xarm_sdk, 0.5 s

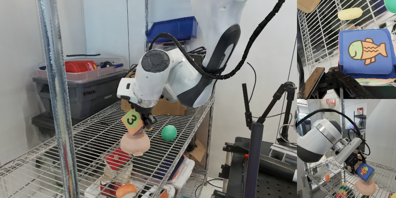R 680 -78 131, 43 -53 -74, -75 25 -61, 70. Camera 305 617 469, 41 -85 -31, -90 -44 0
arm.set_servo_cartesian([680.0, -77.6, 130.7, -140.2, -16.8, -121.7])
arm.set_gripper_position(674)

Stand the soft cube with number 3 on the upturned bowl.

arm.set_servo_cartesian([697.9, -79.7, 143.8, -143.1, 28.3, -172.6])
arm.set_gripper_position(282)
